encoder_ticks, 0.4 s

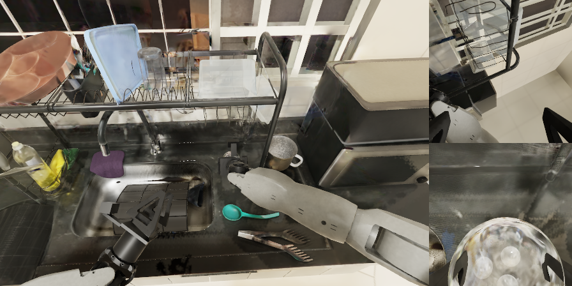R joints -42 -25 72 79 -81 -15 -50, 687 -16 67, 74 5 -67, 5 -100 -1, 69. L joints 1 75 -53 -128 128 -31 43, 391 170 336, 76 -55 35, -44 -3 90, 89. Torso joints -119. Base. Head 0 49. Camera 158 59 786, 66 -1 -75, -1 -100 0
1573,1761,2871,2951,1128,1879,1484,69,2058,2900,1446,587,3502,1692,2532,89,-119,0,0,2048,2048,2604

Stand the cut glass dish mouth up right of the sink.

1575,1778,2848,2928,1152,1870,1504,59,2050,2898,1446,587,3501,1694,2530,90,-119,0,0,2048,2048,2603
